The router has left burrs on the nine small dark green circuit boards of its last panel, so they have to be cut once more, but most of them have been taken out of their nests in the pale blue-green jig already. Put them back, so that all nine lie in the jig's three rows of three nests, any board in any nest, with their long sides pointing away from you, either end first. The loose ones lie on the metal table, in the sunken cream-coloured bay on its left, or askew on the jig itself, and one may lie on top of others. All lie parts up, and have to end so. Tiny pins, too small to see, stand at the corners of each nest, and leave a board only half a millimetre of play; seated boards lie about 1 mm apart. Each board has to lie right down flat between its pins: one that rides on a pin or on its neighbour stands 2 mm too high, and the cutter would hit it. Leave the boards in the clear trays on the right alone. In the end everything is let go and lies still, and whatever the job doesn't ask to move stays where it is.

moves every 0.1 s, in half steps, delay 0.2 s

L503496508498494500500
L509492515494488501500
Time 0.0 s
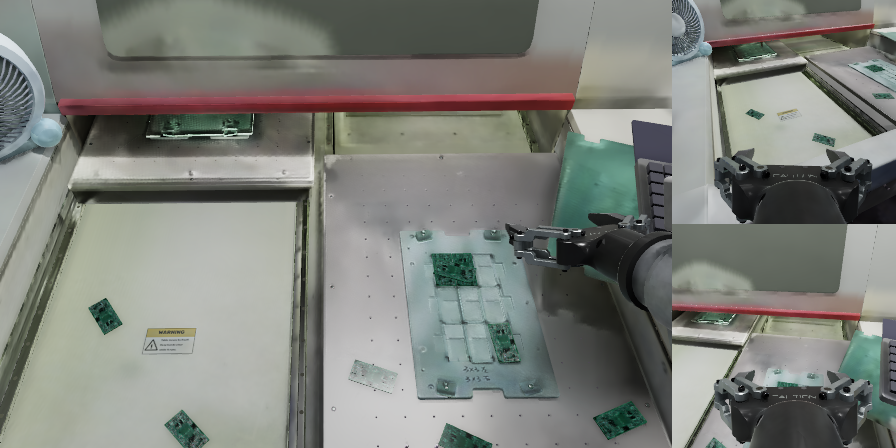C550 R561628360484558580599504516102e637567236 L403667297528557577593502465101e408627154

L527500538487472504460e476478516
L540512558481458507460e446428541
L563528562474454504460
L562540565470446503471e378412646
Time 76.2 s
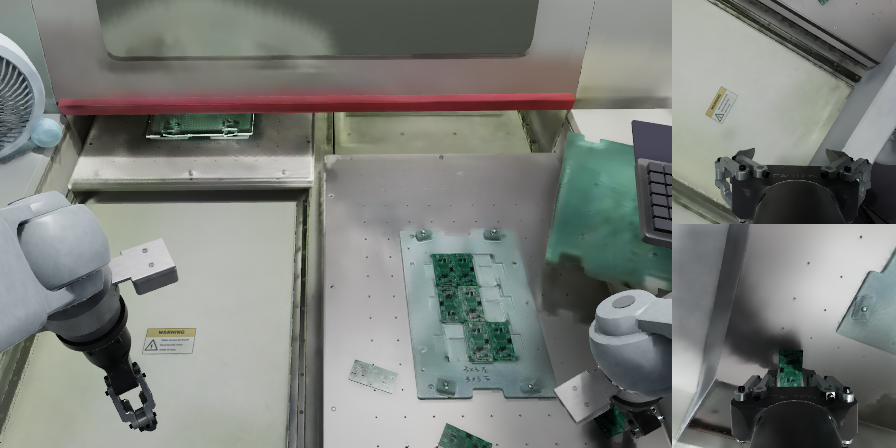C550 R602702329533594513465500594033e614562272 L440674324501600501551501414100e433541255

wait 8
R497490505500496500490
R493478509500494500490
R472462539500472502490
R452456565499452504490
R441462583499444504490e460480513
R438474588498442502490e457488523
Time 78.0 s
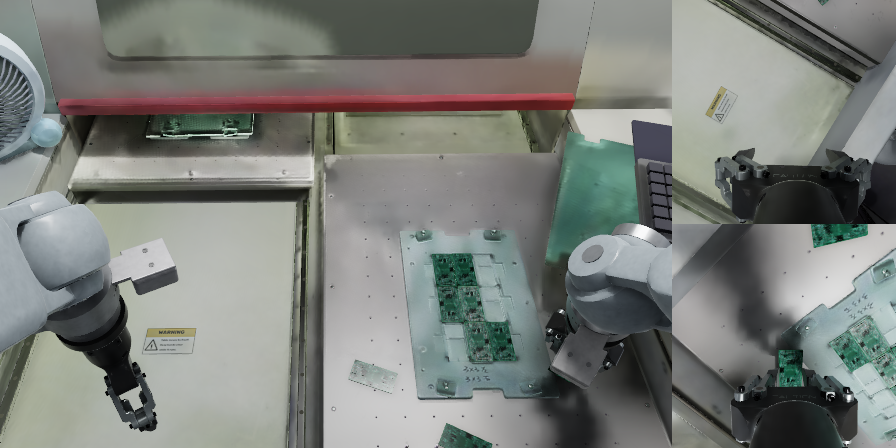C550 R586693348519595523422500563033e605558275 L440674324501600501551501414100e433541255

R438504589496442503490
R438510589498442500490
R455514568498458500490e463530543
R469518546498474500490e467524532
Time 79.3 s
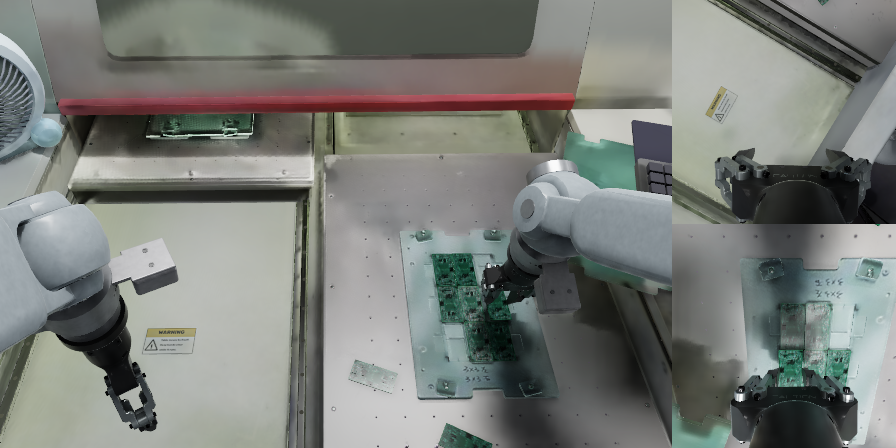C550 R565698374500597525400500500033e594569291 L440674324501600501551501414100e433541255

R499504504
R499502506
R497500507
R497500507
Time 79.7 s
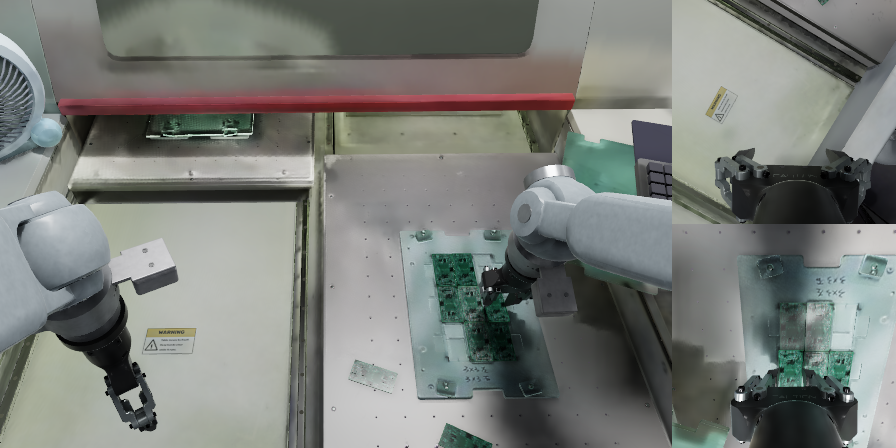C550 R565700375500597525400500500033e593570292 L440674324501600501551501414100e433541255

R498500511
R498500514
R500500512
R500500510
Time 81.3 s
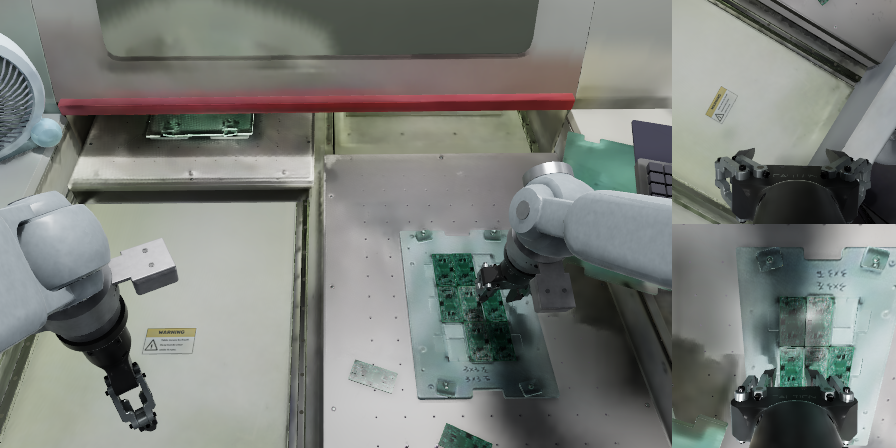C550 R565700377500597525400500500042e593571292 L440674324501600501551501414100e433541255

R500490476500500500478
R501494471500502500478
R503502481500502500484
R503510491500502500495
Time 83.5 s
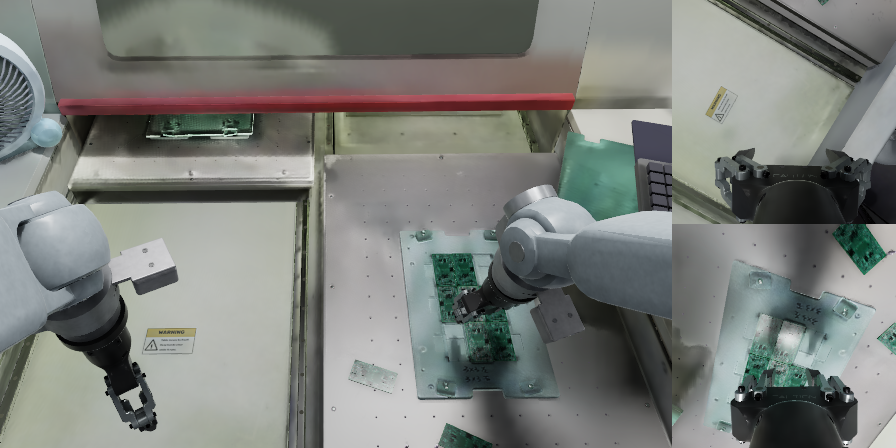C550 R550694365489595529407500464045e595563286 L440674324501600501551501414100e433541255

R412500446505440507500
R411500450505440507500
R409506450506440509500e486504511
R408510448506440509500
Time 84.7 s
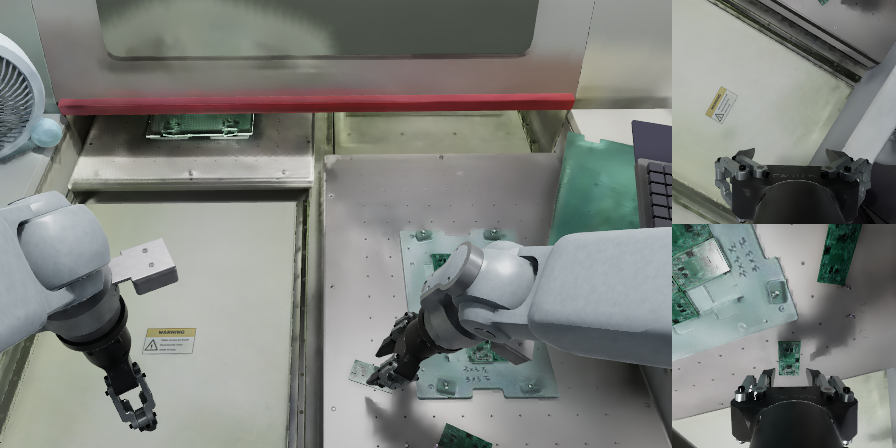C550 R514696344460590514465499406045e590563289 L440674324501600501551501414100e433541255

hold
R502510502
R504522501
R504528499
R504528499
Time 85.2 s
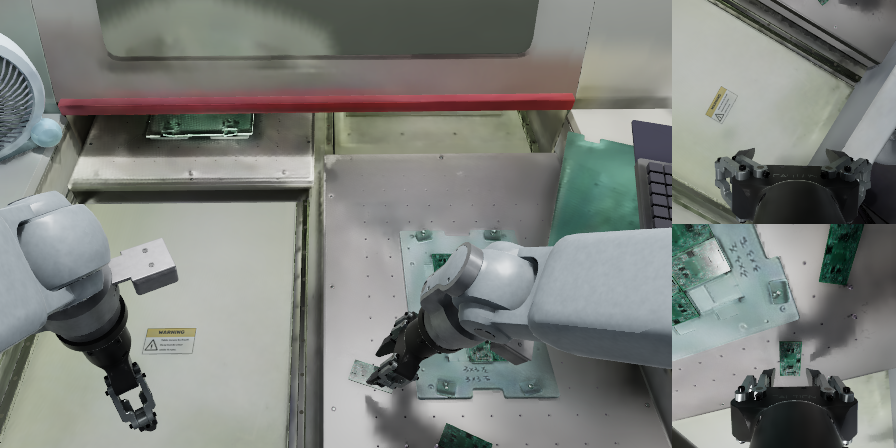C550 R514697345460590515465500406045e590564289 L440674324501600501551501414100e433541255

R502520500e512520510
R502514500e513518508
R498506500
hold
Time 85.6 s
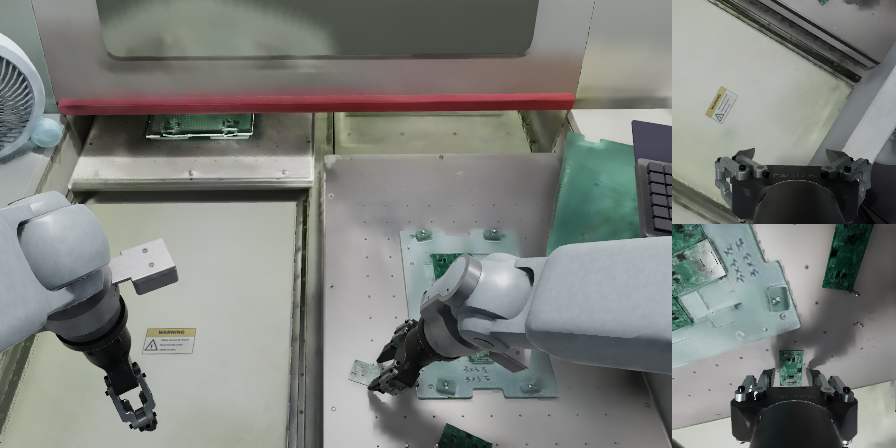C550 R514702345460590515465500406045e591567291 L440674324501600501551501414100e433541255

R500502498500500500479
R502502498500500500479
R502502498500500500484
R502502498500500500492
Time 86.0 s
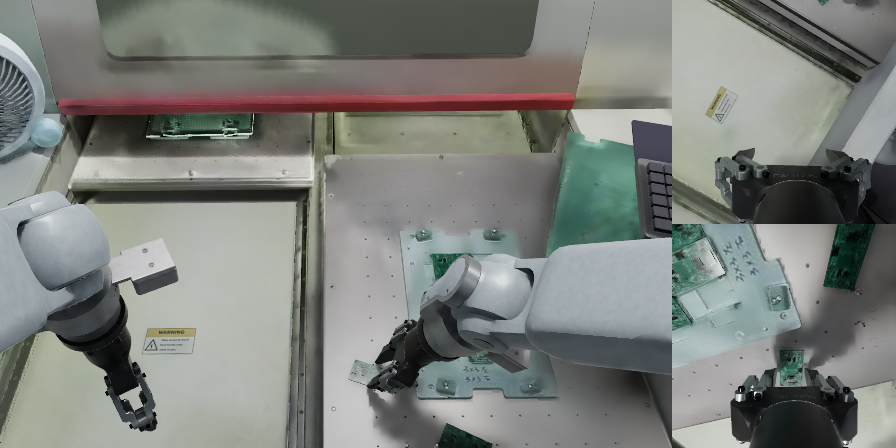C550 R514702345459590515465500406037e592568291 L440674324501600501551501414100e433541255

R500502498500500500492
R500502498500500500492
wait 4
R504490501500504500490
R509478505500506500490
R532464531500522498490
R554458554498538498490
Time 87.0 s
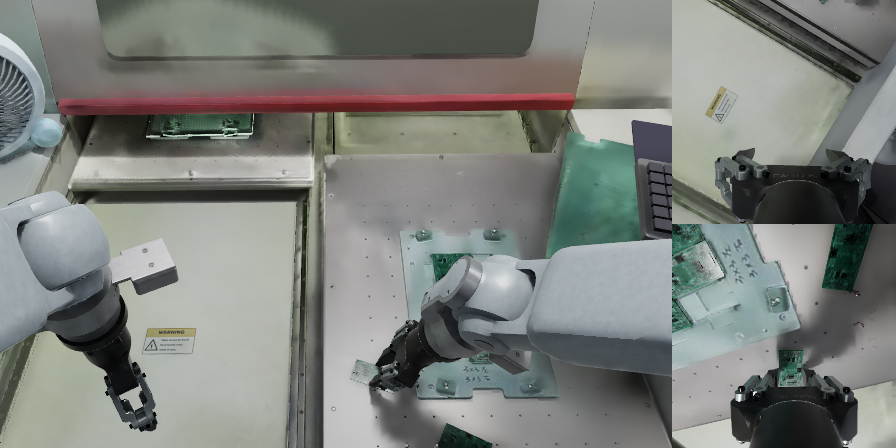C550 R515702345460590515464500407033e592568291 L440674324501600501551501414100e433541255

R569464572499548496490
R576474579499552496490
R576482579499552496490
R580486580499552496490e486492500
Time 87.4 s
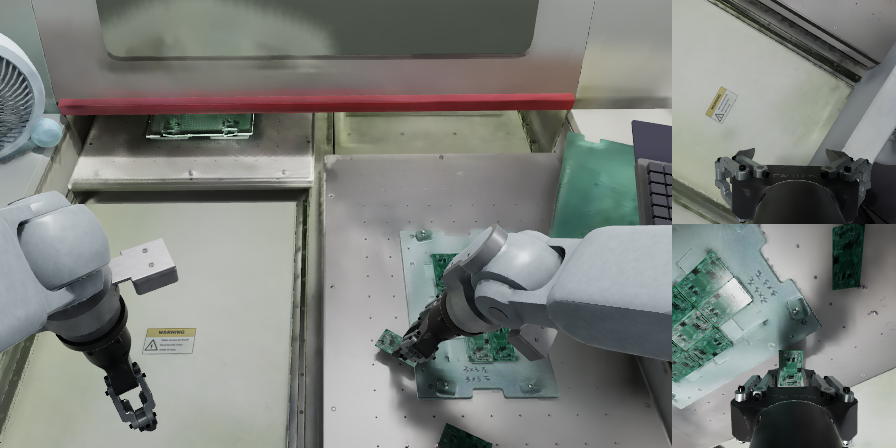C550 R526695355467592524439499421033e595565288 L440674324501600501551501414100e433541255

R580490578500552498490e477492506
R582494580499552496490
R582496580497552496490
R578500578497552496490
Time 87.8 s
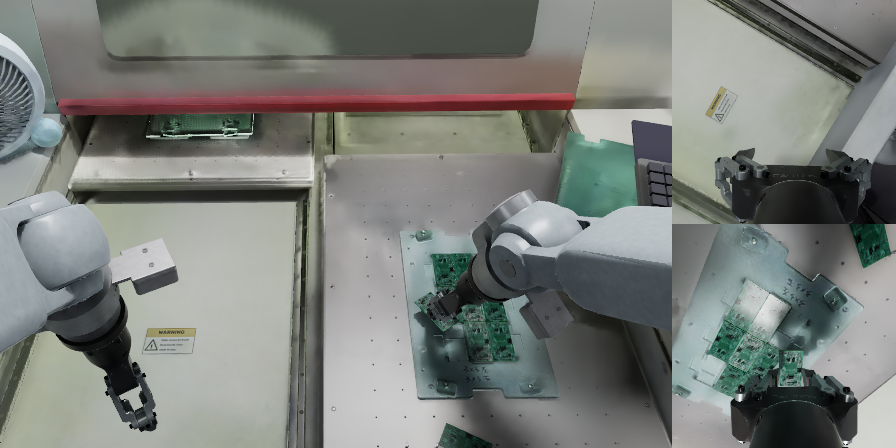C550 R542693370480593532414499449033e594565288 L440674324501600501551501414100e433541255

R580504580498554498490
R578508578498552498490
R561512561498538498490e476530528
R539514542500524500490
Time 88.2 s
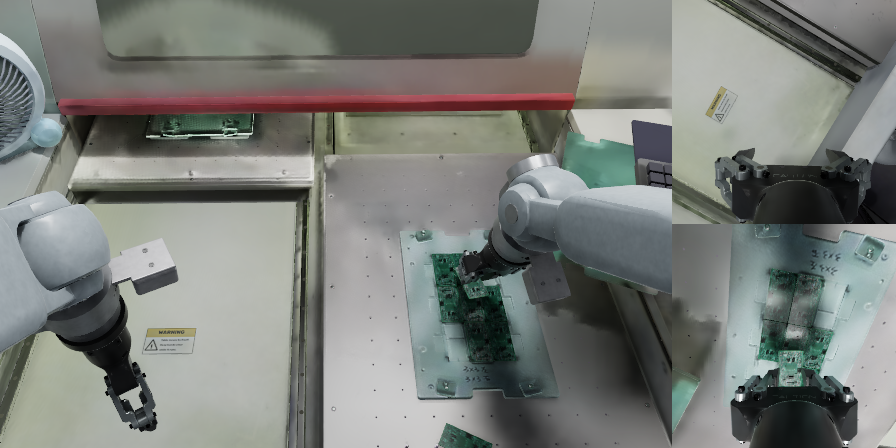C550 R558695385495594534401500485033e590569292 L440674324501600501551501414100e433541255

R520508521500512500490
R508500509
R499496504
R498496502
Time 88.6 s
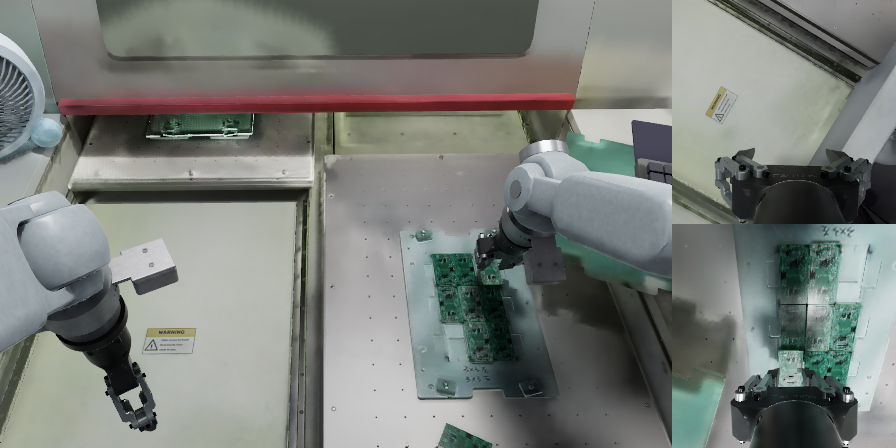C550 R565697391500594533400500500033e588574296 L440674324501600501551501414100e433541255

R498496502
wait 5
R500508502
R499518504
R498520502
R500514502
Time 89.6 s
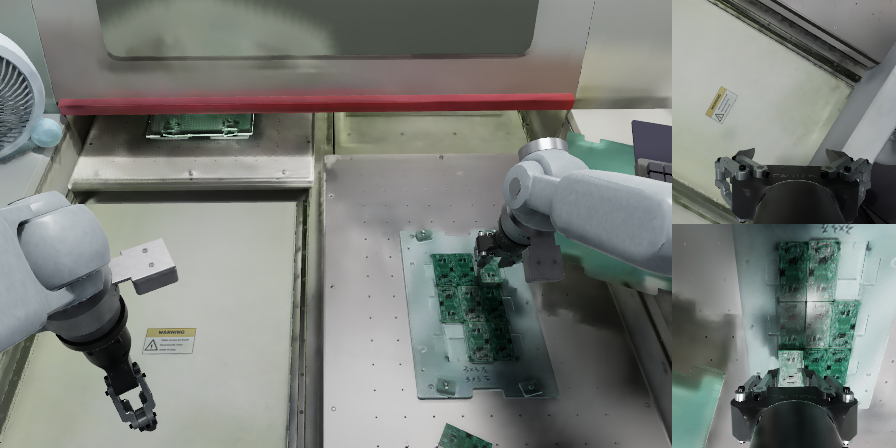C550 R565697392500594533400500501033e587574296 L440674324501600501551501414100e433541255

R501506504
R499502506
R497502509
R497502509e509514505
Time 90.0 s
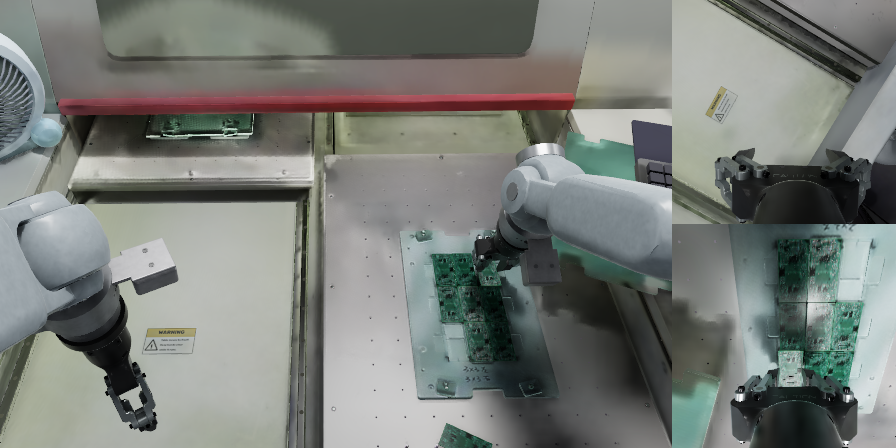C550 R565699392500594533400500501033e587576297 L440674324501600501551501414100e433541255

R498502511e509516507
R498502512
R500502510
R502502510
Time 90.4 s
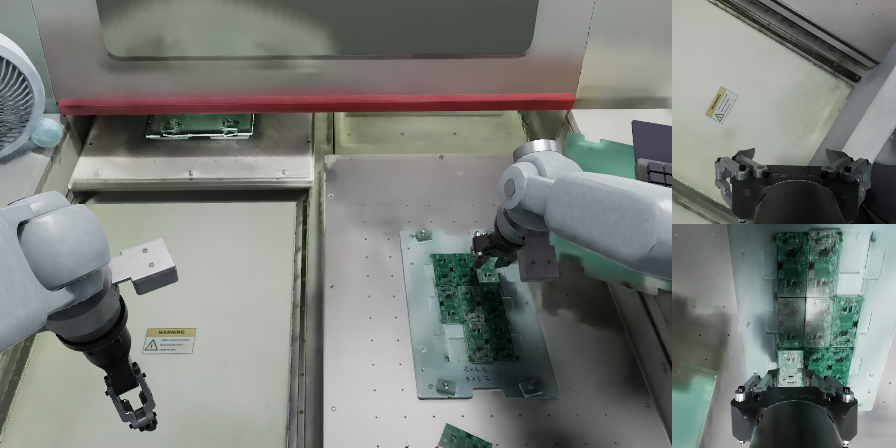C550 R564699394500594533400500501033e588577298 L440674324501600501551501414100e433541255

R501500508
R501500508
R501500508
R501500508
R501500508
R501500508
R501500506502500500514
R500498502502500500511
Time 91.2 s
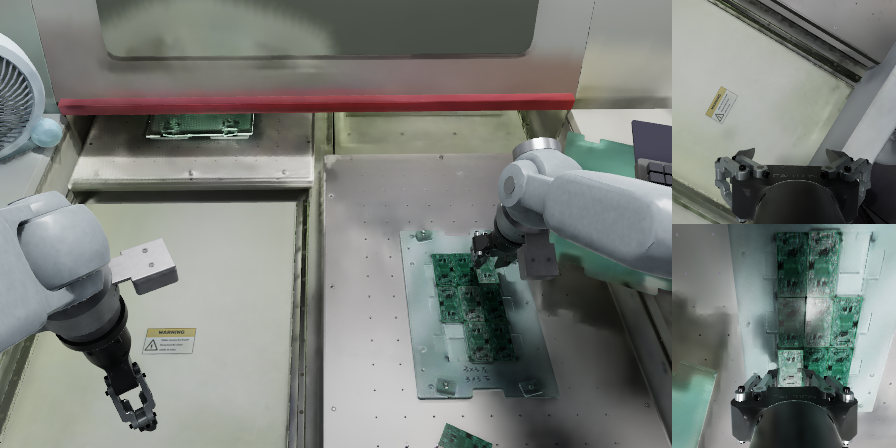C550 R564700394500595532400500500033e587578298 L440674324501600501551501414100e433541255

R500498502502500500508
R499498496
R500494488
R501492480
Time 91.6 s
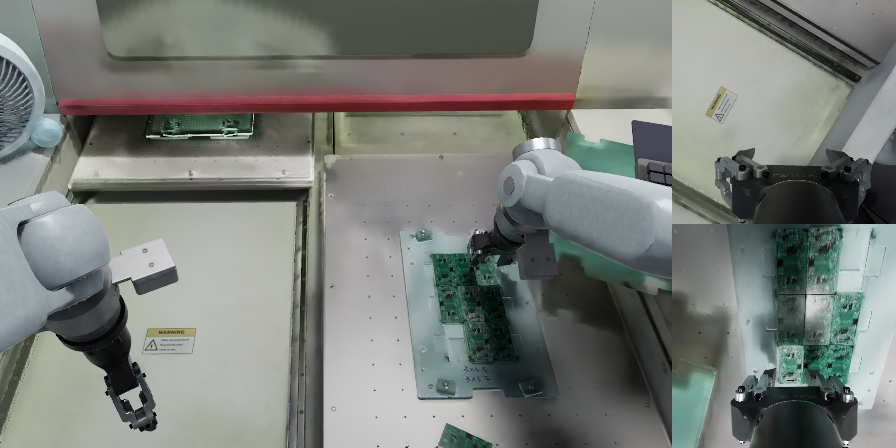C550 R564699394500594533400500500042e588577298 L440674324501600501551501414100e433541255

R501496471500500500478
R501500467498500500478
R500508476498500500484
R500512490500500500495
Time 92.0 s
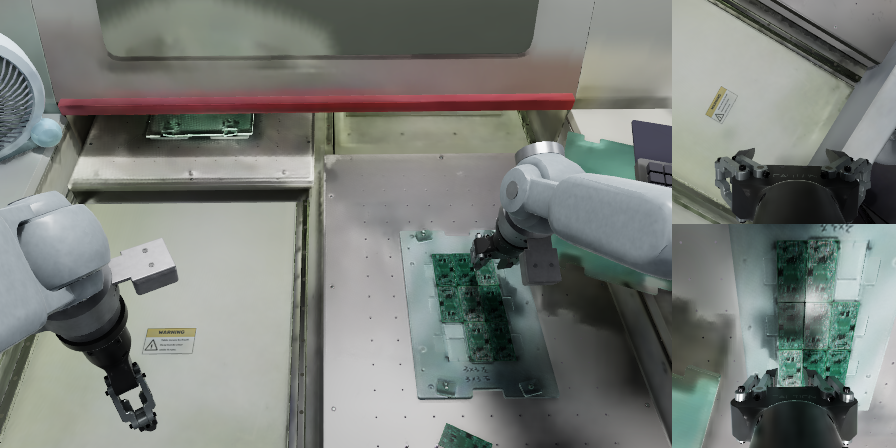C550 R564698392500594534400500500037e589575297 L440674324501600501551501414100e433541255

R501514496
R503516495
R503510495e511510502
R502506498e510508500
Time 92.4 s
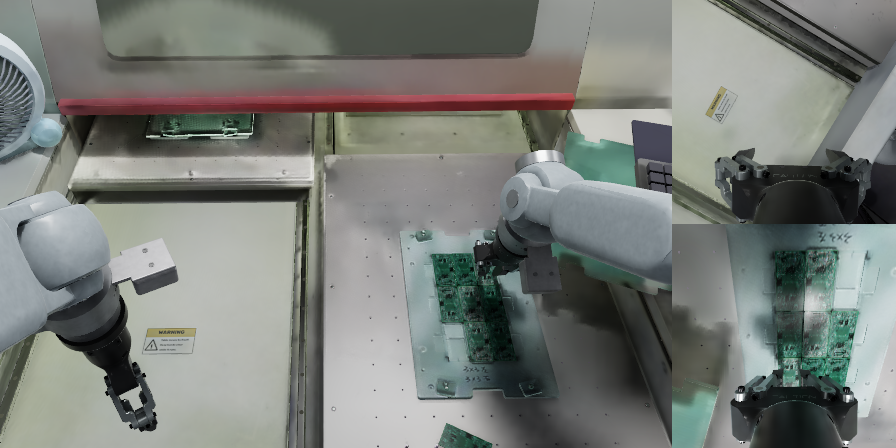C550 R564699389500594534400500500021e590574296 L440674324501600501551501414100e433541255

R499504496
R499504496
R499504494
R499504494
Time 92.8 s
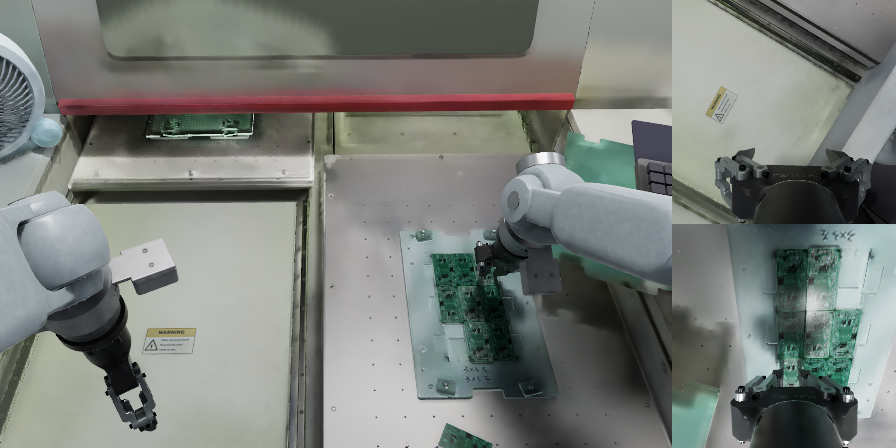C550 R565700390500594534400500501021e591575296 L440674324501600501551501414100e433541255

R499504496
R499504496
R499504496
R499504496
R499504496
R499502496
hold
R496492490498496500500
R495482485498494500500
R486472454496480501525
R480462430498466500525
R474468407496458501519
R471478397494454499506e510440452
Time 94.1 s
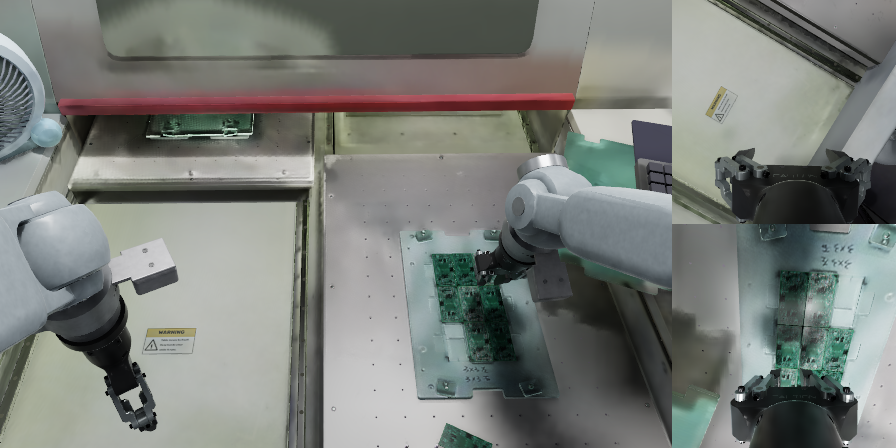C550 R562697382497595531401500489034e593571293 L440674324501600501551501414100e433541255

R468486396494454499500e494440454
R473488399497454496500
R475492397497454496500
R470494395495454497500e489456461
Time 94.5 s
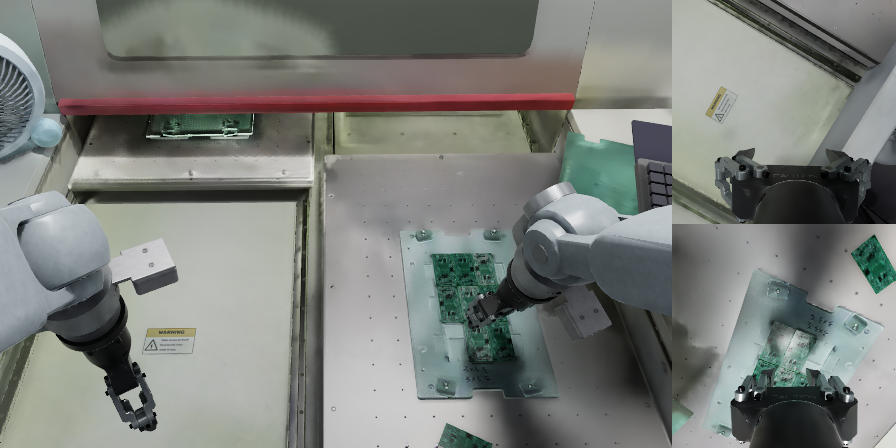C550 R556694361488596524410500457045e596561284 L440674324501600501551501414100e433541255

R468496396495454497500e472452464
R473498397497454494500
R473502397497454496500
R470506395497454496500
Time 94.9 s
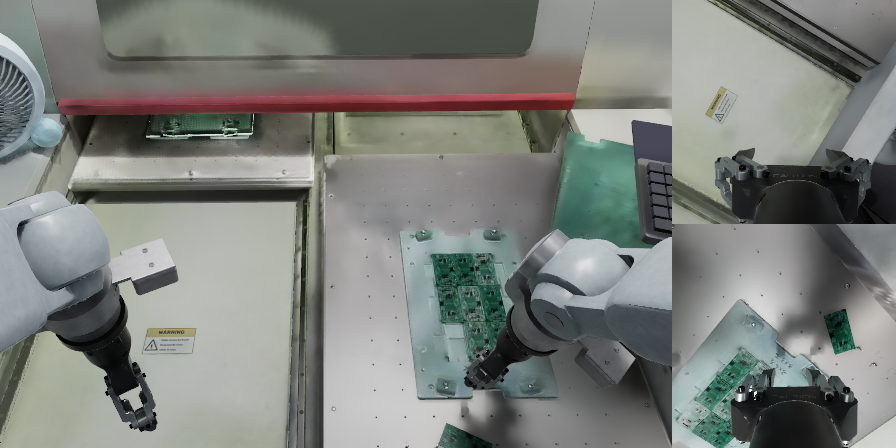C550 R551694339485598516429500429045e595553277 L440674324501600501551501414100e433541255

R475506423498466498500e479478483
R480506451498478498500e477484494
R495502483502490498500
R496498499
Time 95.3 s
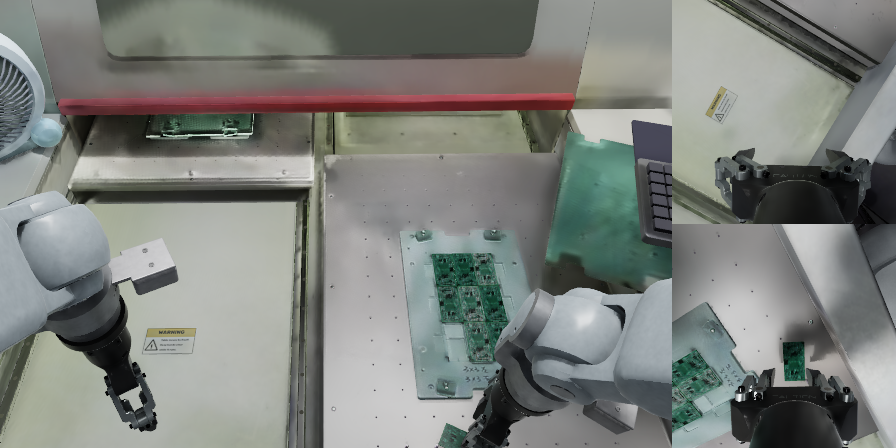C550 R546696320484598508451499413045e594550273 L440674324501600501551501414100e433541255

R497494509
R498494511
R496494511
R497494509
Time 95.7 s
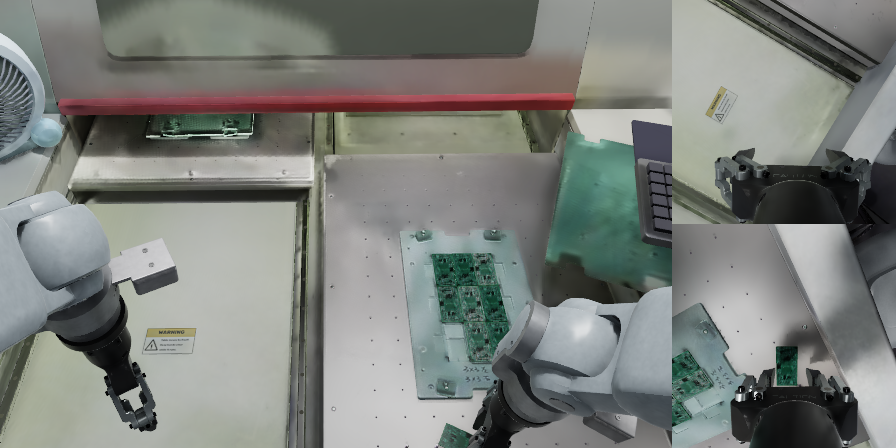C550 R546697318484598507454499411045e593549272 L440674324501600501551501414100e433541255

R497496509
R499498506
hold
hold
hold
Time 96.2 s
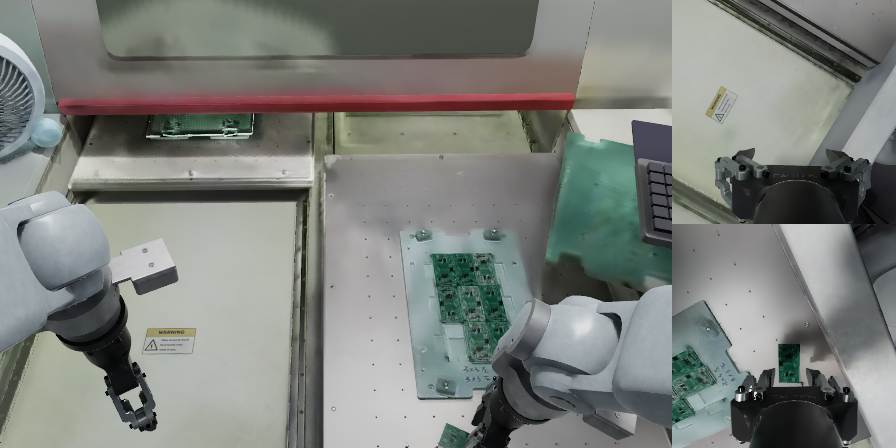C550 R545696319484598508454500411045e593549272 L440674324501600501551501414100e433541255

R500510502
R501522504
R502528500
R502526498
R502520498
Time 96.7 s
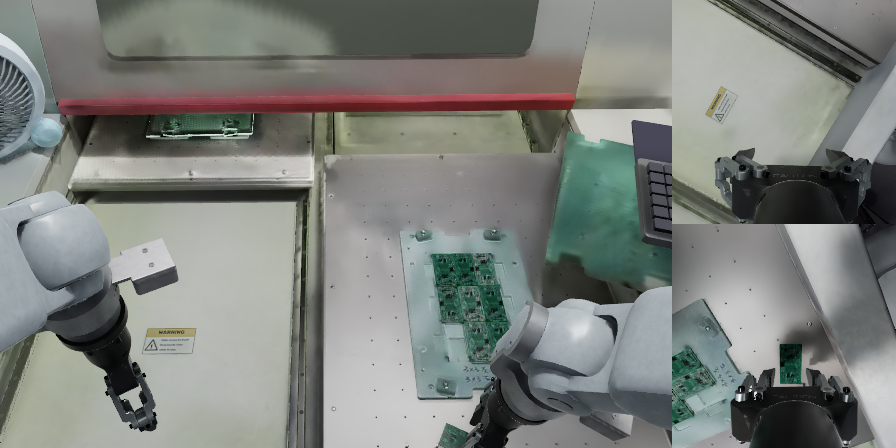C550 R545698320484598509454500411045e593550274 L440674324501600501551501414100e433541255

R502514500
R502508500e511510506
R504504499e512508502
R502502498498500500479
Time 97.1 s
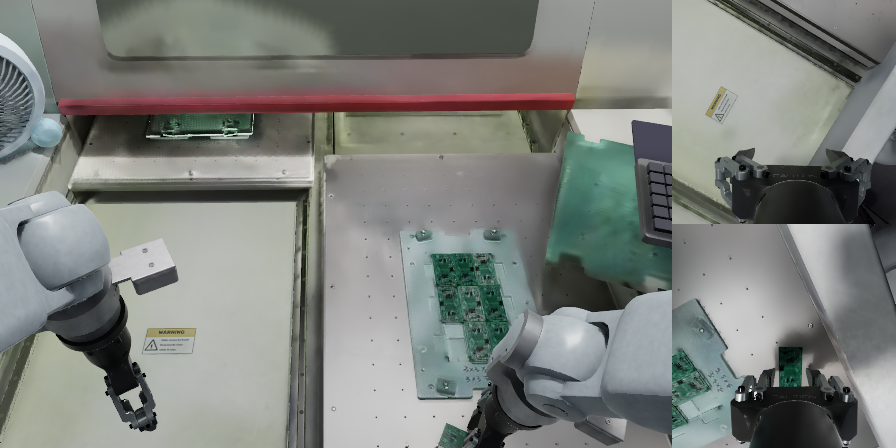C550 R545702320484598509454500411045e592552277 L440674324501600501551501414100e433541255

R502502498498500500479
R501502496498500500484
R503502493498500498492
R501502496500500498492
